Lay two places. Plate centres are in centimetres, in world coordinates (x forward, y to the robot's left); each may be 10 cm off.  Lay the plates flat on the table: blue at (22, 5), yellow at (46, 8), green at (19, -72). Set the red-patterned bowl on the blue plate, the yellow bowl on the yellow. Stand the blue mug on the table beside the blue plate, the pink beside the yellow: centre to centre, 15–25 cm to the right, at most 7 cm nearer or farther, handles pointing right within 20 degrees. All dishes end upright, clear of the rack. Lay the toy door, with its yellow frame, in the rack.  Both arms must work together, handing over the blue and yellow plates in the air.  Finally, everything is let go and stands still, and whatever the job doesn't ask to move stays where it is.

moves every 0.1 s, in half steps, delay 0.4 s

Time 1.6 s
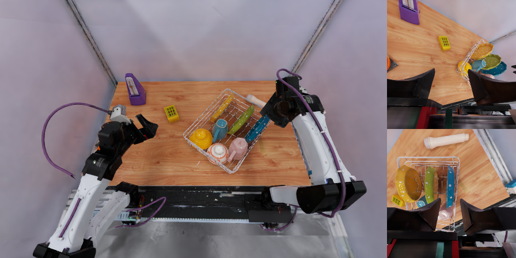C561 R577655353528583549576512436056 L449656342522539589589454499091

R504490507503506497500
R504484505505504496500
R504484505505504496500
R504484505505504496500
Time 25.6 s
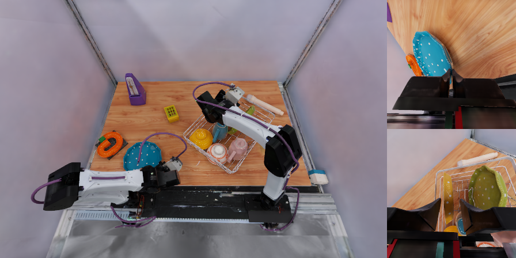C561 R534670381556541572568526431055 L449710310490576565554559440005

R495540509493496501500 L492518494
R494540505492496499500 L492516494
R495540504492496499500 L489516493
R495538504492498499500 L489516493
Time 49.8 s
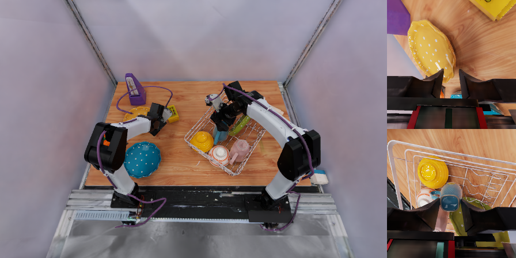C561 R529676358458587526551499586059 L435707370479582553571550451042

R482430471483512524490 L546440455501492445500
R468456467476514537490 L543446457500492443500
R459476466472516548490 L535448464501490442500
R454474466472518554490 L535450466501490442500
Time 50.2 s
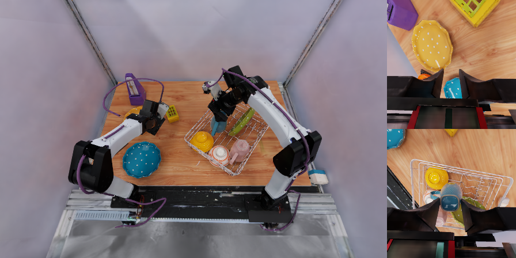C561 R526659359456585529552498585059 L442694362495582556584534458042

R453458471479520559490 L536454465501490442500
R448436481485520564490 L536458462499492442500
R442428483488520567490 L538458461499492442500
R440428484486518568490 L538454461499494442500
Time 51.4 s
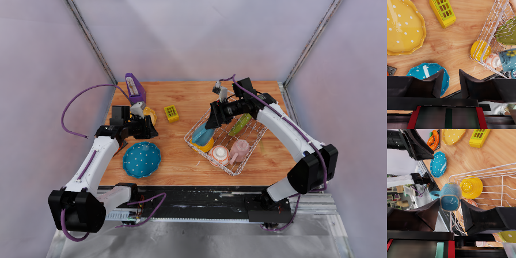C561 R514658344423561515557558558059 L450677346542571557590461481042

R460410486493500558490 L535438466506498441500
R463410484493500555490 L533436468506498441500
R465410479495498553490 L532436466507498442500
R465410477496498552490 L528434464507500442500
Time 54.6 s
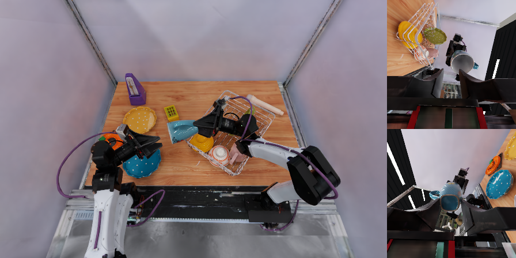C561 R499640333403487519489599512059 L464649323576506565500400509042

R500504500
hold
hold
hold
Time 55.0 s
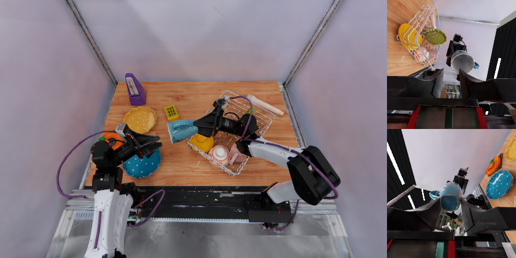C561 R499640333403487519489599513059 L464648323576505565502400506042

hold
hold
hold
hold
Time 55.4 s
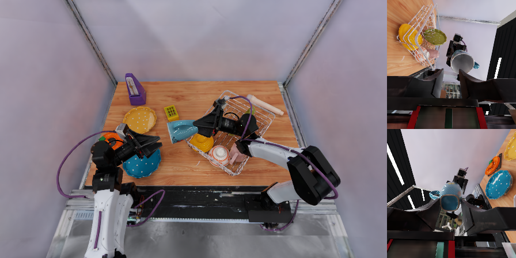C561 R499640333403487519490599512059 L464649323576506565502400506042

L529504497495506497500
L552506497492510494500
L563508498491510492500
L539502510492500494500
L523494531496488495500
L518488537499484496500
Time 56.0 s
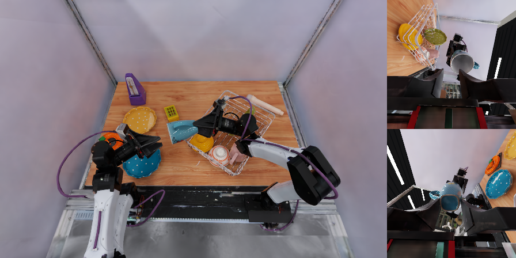C561 R499640333403488519490599512059 L466649322577506563502400507042

L521488535499486496500
L518486529501488494500
L508480529503484495500
L506476529506484495500
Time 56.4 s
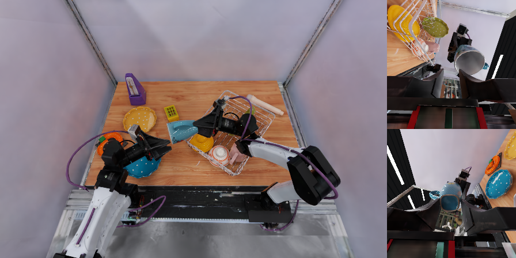C561 R499640333403488519490599512059 L474652322581508558502401512042

L506476526508486494500
L506474526508486494500
L507472525508486494500
L504474520506490492500
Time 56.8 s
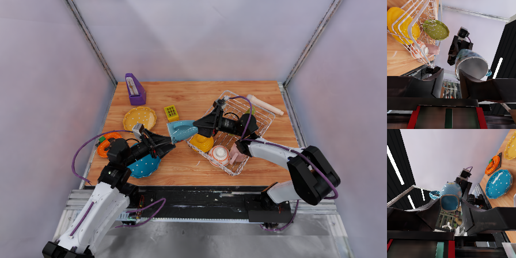C561 R499640333403488519490599512059 L477652324580509560502401513042

L501474514505492493500
L497476513505494493500
L498476510505494493500
L498476507505496493500
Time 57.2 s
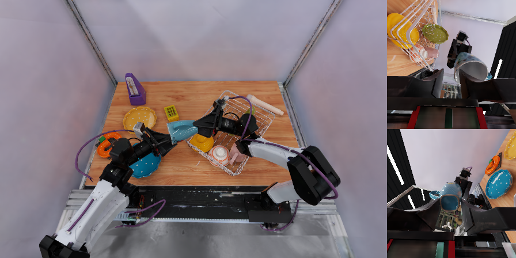C561 R499640333403488519490599512059 L479652326577508563501401511042

L499478506503496495500
L501482504503498495500
L500484503
L501486502
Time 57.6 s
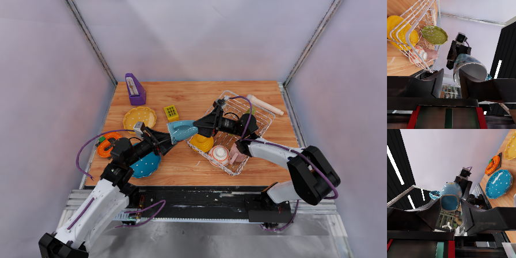C561 R499640333403488519490599512059 L479651327576508564501401511042

L502490499
L502490499
L500492497
L499494498
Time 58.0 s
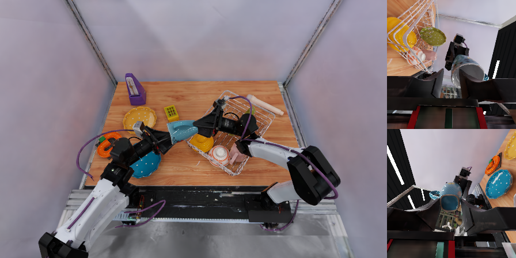C561 R499640333403488519490599512059 L478650328575505566498401510042

hold
hold
hold
L500500500500500500460
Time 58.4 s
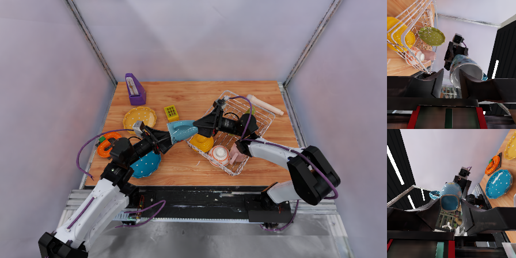C561 R499640333403488519490599512059 L479649328575505565498400509042

L500500500500500500460
L500500500500500500472
R500504500499500498460 L500494500
R500506500497500500460 L500494500
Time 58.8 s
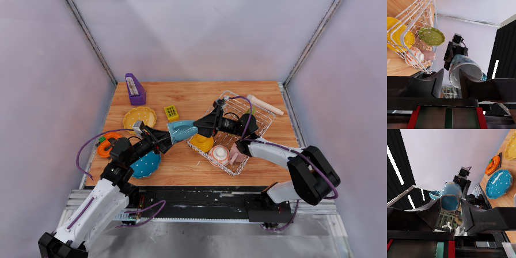C561 R499640333403488519490599512059 L479649328575504566498400509036

R500504500497500500460 L500494500
R500504500 L500494500
R500504500 L500494500
R500504500 L500494500
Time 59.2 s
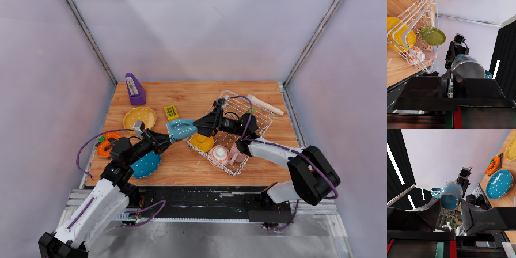C561 R499640333403487519489599513058 L479650328576506565499400510005

R500504500 L500494500
R500504500 L500494500
R500504500 L500494500
R500504500 L500494500
R500504500 L500494500
R500504500 L500494500
R500504500 L500494500
R500504500 L500496500
R500504500 L500496500
R500504500 L500496500
R502504499499500498529 L500496500
R503504500499500498529 L500496500
R506506501499500498527
R507510502
R535516505 L478502495502500506496
R563522510 L458504490500500510496
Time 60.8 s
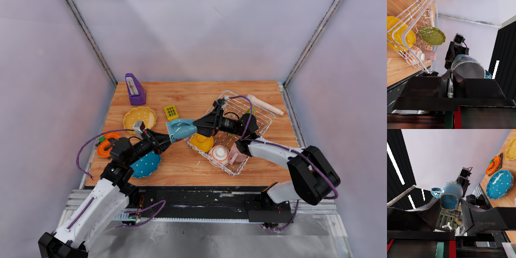C561 R499639333403487519489599512071 L479649328576505565498401511005

R564524509 L457506489499500508496
R548528505507496484500 L470518483495504522496
R525534495516490472500 L493528475489512534496
R509542492521486462500 L503542472482516548496
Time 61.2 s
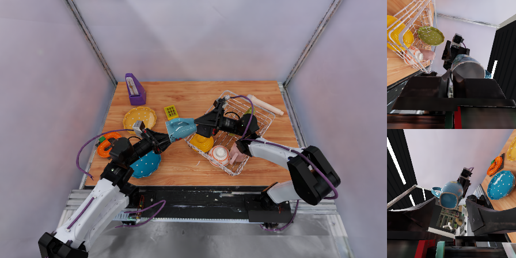C561 R501639334403486519488599512086 L477649328575504566496401510005

R504546502523488458500 L501552473480514555496
R497546505523488458500 L500566474477510560496
R495550504520490458500 L495574475475508564496
R495554504518490459500 L493576472475508564496
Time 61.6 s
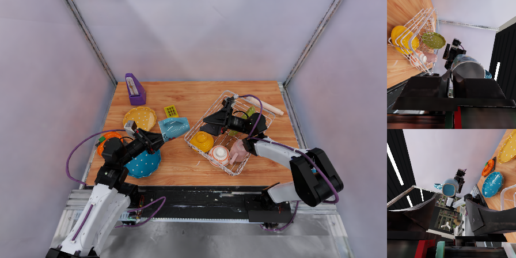C561 R508642336403490520493599515086 L472648328572508569503400509005

R497552503518490459500 L486572473476506566496
R497552500520488458500 L480568472476506566496
R499552498520488458500 L476564471478508567496
R499556496520486455500 L473560470479508566496
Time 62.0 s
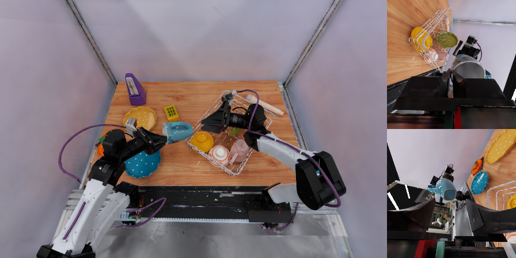C561 R507646338402503518508596526086 L473652327570530565527405515005

R498562494519486454500 L470558470479508566496
R496566495518484449500 L467558470479510566496
R499572496518484446500 L465556469478510565496
R502576496518484444500 L463552471479508566496
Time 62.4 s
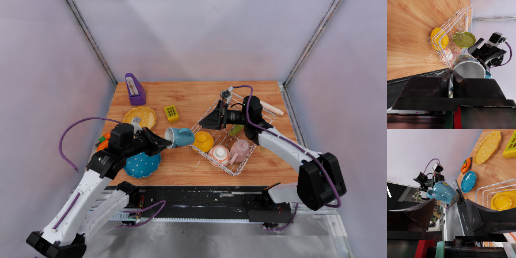C561 R507649340403517518523590537086 L473659325559554560552418523005

R506576492519482441500 L463550471479508566496
R509574492519480438500 L464552475479508566496
R512570493519480438500 L461552480479508566496
R515568493519478438500 L461554488480506568496
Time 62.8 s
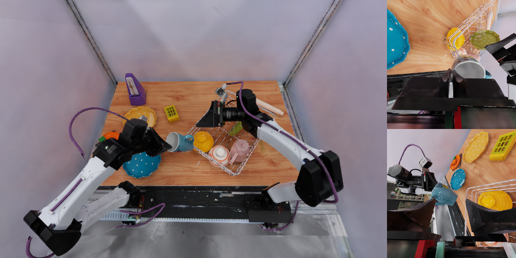C561 R505653342408534518538579548086 L472666324543574552574438527005

R520566489518478436500 L462552492482506569496
R520562489516478440500 L465566492484504562496
R522556489514478445500 L463578489485502554496
R523548487509480451500 L457574486487500544496
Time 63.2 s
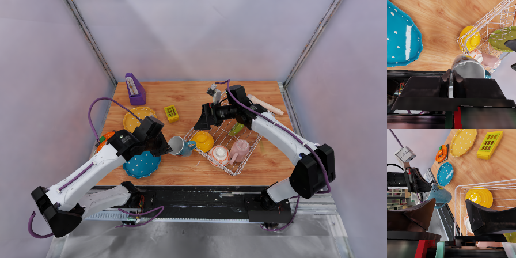C561 R504660345418553520553560560086 L472673324524586545588461528005

R522546489511480450500 L459554482491500533496
R522546492511478447500 L461534480492500525496
R521546494513476443500 L464518481492502519496
R523550494513474440500 L464514478491502518496
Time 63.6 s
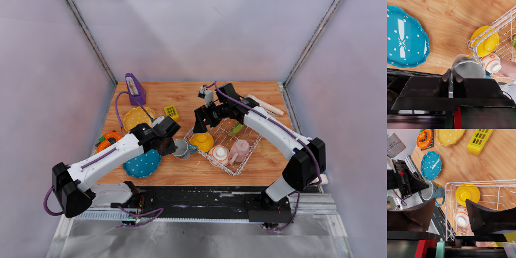C561 R504666346432570522561539569086 L473682326505591541595483527005

R525552490508478447500 L464514478491502518496
R527550486504482458500 L464514478491502518496
R524546485500486469500 L467514478491502518496
R520538486498488476500 L469512478491502515496
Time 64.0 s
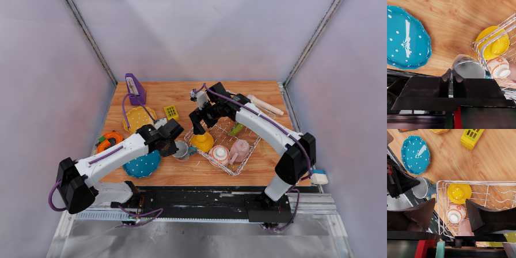C561 R504670348446580525563519576086 L472686327500592540595488527005

R514538483496488480500 L472510479491502515496
R512542480494488479500 L478508482492502512496
R511544478492488481500 L486504486494502508496
R509544480492488481500 L492502491495502504496
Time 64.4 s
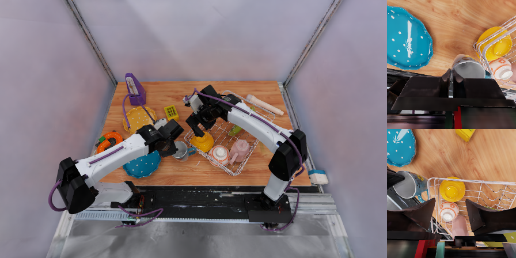C561 R505675350459587528561503579086 L471687326498591540595490528005

R511540478490488485500 L499500496
R509534477490488488500
R509528477490490490500
R509528477490490490500 L504498502
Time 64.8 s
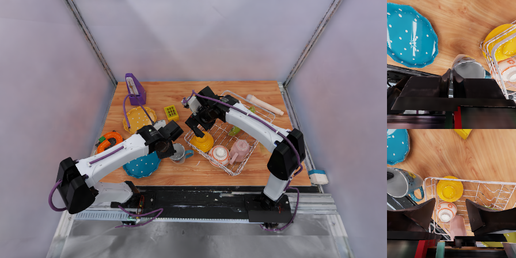C561 R506677350463588530560498580086 L468688324493592537596496528005

R509528477490490490500 L504498502
R509528477490490490500 L504498502
R509526477490492490500 L504498502
R508520478491494492500 L504498502
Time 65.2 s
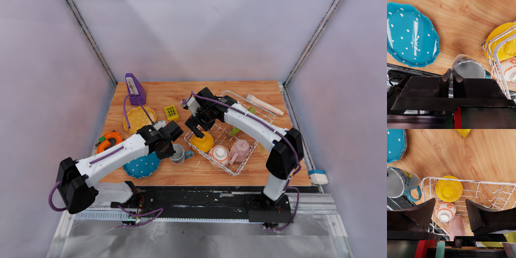C561 R506678350464588530559497580086 L468688324493593537596497528005

R506512482491496495500 L504498502
R503504487493498498500 L504498502
R501500494 L504498502
R499496498 L504498502
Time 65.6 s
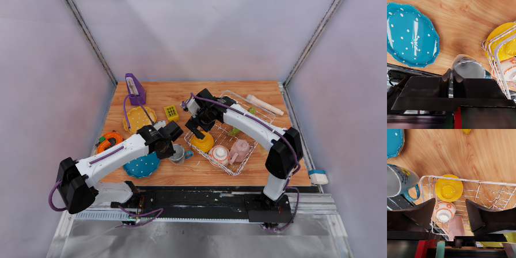C561 R507681349466590527557496582086 L468688324493593537596497527005

R497494503 L504498502
R495492504 L504498502
R497492505 L504498502
R497492505 L504498502
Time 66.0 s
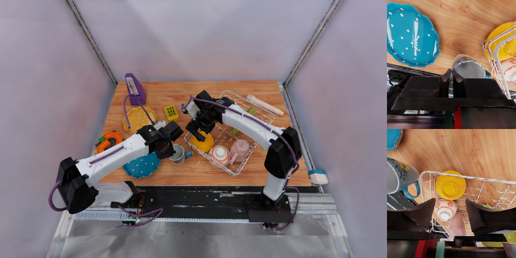C561 R508682347468592524556498583086 L468688324493593537596497527005

R497492505 L504498502
R497492505 L503498503
R497492505 L503498503
R498494504 L503498503
R500496503 L503498503
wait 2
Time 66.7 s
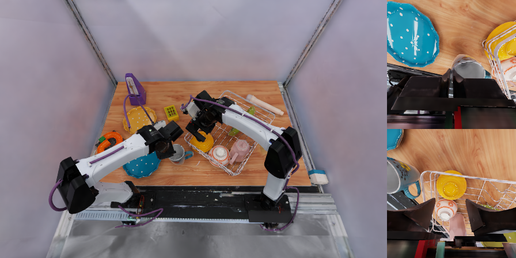C561 R507682347468592524556498583086 L468688324493593536596497527005

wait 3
R502524499 L500506500501502502496
R500546497 L498510501503504503496
R502560496499502498500 L497514500502504506496
R502564493 L496518498502504506496
R499542498 L492520496501504507496
R493538504503502503500 L489524496502506509496
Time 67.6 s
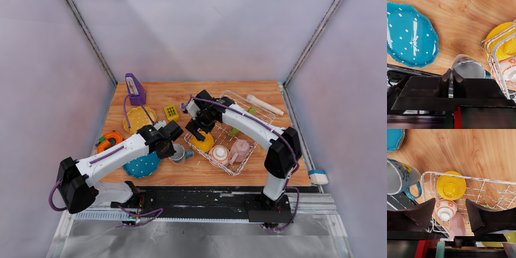C561 R507682348467591524556498583086 L468688324494593537596496527005

R489536506 L488528495502506512496
R489538506503502503500 L485532494501506514496
R489538506 L485530494503506513496
R494534502501502502500 L485526497503504513496
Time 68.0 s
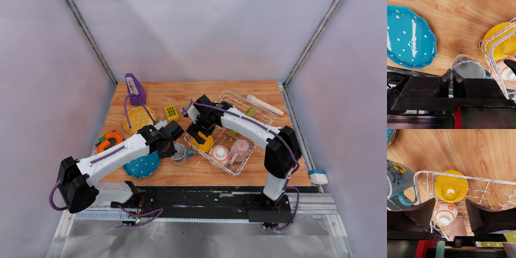C561 R507688347468592524556498583086 L470688325495592538597495526005

R497528500 L482526497503504513496
R499524496 L483528498503504513496
R501520494 L483532498504506515496
R502520493 L483530496504504515496
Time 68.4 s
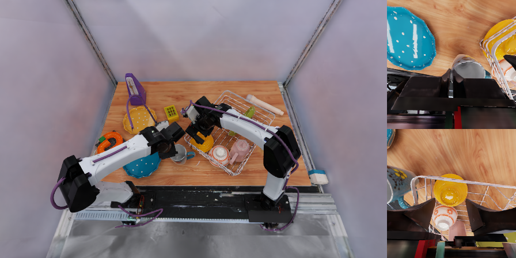C561 R506691349466591525556498583086 L470690325495592538597496523005

R502518493 L483524496503504513496
R502510496 L483518496503502510496
L482516497502500509496
L481516495502500509496
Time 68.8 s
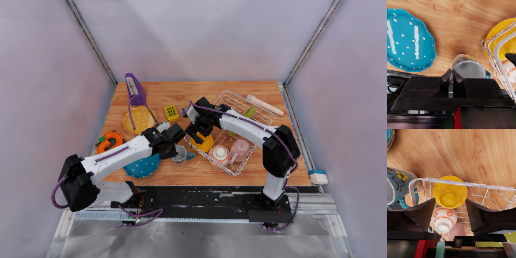C561 R506692349465590526557498582086 L470692325493592539598498521005

L481516495500500510496
L482512494502500509496
L487506497502500506496
L487506497
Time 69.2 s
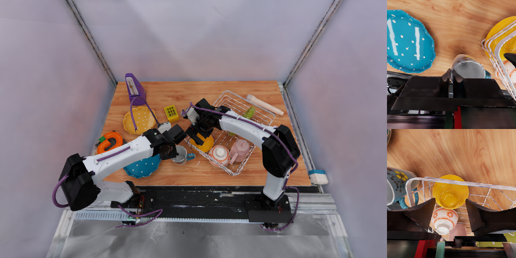C561 R506694348466590526557498582086 L470693325493591540598499520005

L487506497
L489506499
L489506499499498506496
L489506499499498506496
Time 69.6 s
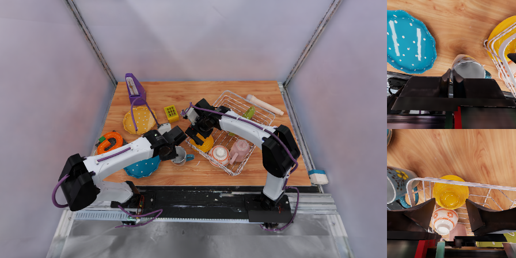C561 R506694348465590526557498582086 L469694325492591541598500519005

L489506499499498506496
L490506498
L490506498
L490506498
L492506496
L492506496
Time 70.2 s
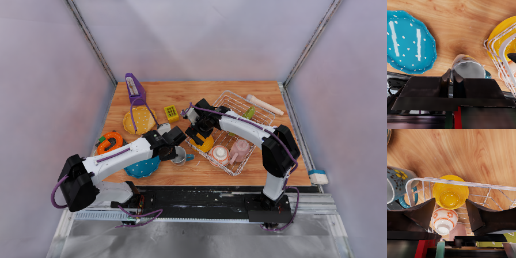C561 R506694348466590526557498582086 L469694325492591542598500519005

L492506496
L492506496
L492506496
R502500499500500500460 L492506496497500505538
R502500499500500500460 L492506496497500505538
R502500499500500500460 L496504495497500503532
R502500499500500500460 L507494496496502495500
R502500499502500499460 L513490497498502491500
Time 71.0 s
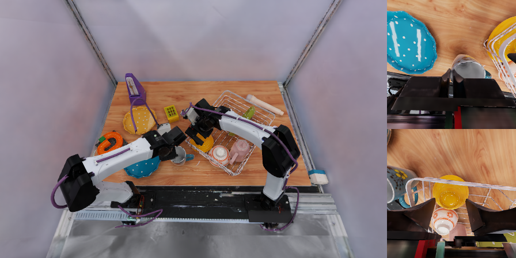C561 R506694348466590526557498582080 L469694325491590542598501519008

R502500499502500499460 L513490497498502491500
L515490496498502491500
L513490497498502491500
L512490498498502491500
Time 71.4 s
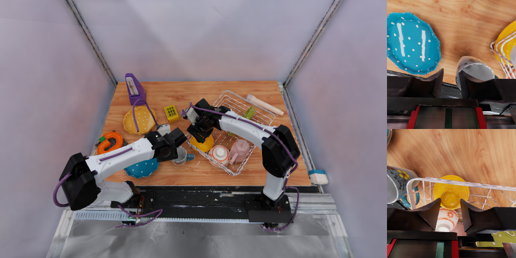C561 R505694348465590526557498582056 L466696325486590542598506520042

L511490501499500493500
L510494502
R516500513 L505470503
R531498529 L500448503
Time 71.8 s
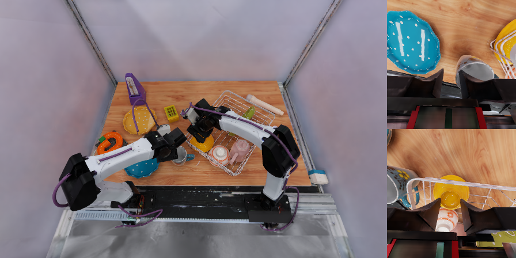C561 R505694348465590526557498582056 L467696324487590541598505520042

R551496543 L487424506509502492500
R566492555 L474416506518504488500
R568492558 L464434501517504489500
R578478555 L468446505518504488500
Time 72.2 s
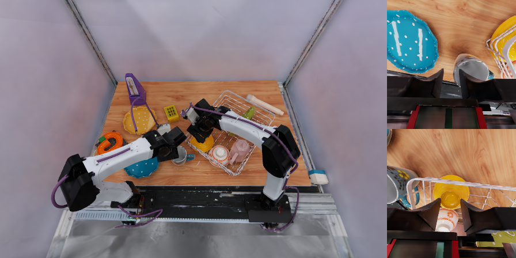C561 R505694348465590526557498582056 L468693324490591541598502519042

R575464544 L480462511518504490500
R580452541 L486466514520504486500
R563452533 L491480515515504490500
R547426523 L501482520518504488500
